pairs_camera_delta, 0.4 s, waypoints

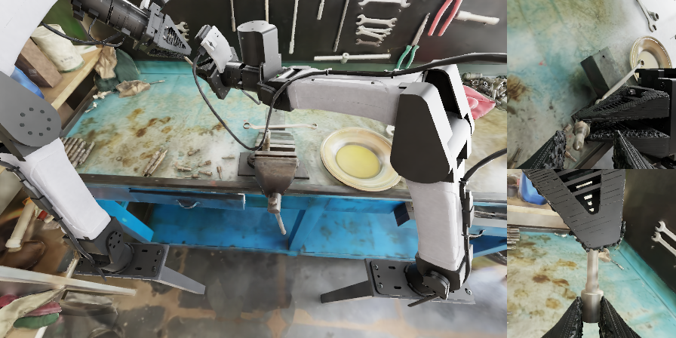R -134 -246 525, -86 -30 42, 43 -86 27, 13. L -165 -274 492, 71 18 68, 66 15 -74, 33. Camera 563, -3 -56 -83

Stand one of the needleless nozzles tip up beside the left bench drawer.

R: position x=+0 y=+0 z=+0 rotation rx=-3.3 ry=-0.8 rz=+1.7 grip=-13 | L: position x=+1 y=+5 z=+12 rotation rx=-4.1 ry=-1.5 rz=-1.0 grip=+1
